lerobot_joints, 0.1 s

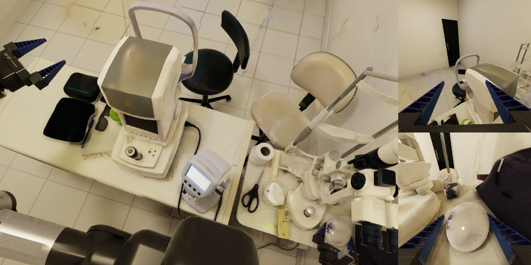R joints 34 -27 -18 -92 12 -21 -41, 271 -534 17, 95 -21 -21, -22 -98 -1, 102. L joints 22 102 37 -51 -4 -69 -16, 449 526 520, 86 -50 -5, -50 -87 1, 103. Camera 139 11 1028, 35 10 -93, 28 -96 0
{"right_j1.pos": 33.7, "right_j2.pos": -27.3, "right_j3.pos": -17.8, "right_j4.pos": -92.1, "right_j5.pos": 11.6, "right_j6.pos": -21.5, "right_j7.pos": -41.2, "right_grip.pos": 99, "left_j1.pos": 21.8, "left_j2.pos": 102.3, "left_j3.pos": 37.4, "left_j4.pos": -50.7, "left_j5.pos": -4.1, "left_j6.pos": -69.2, "left_j7.pos": -16.1, "left_grip.pos": 99}

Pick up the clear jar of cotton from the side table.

{"right_j1.pos": 37.6, "right_j2.pos": -28.3, "right_j3.pos": -18.6, "right_j4.pos": -97.6, "right_j5.pos": 10.9, "right_j6.pos": -19.3, "right_j7.pos": -39.7, "right_grip.pos": 100, "left_j1.pos": 21.8, "left_j2.pos": 102.3, "left_j3.pos": 37.4, "left_j4.pos": -50.7, "left_j5.pos": -4.1, "left_j6.pos": -69.2, "left_j7.pos": -16.1, "left_grip.pos": 100}
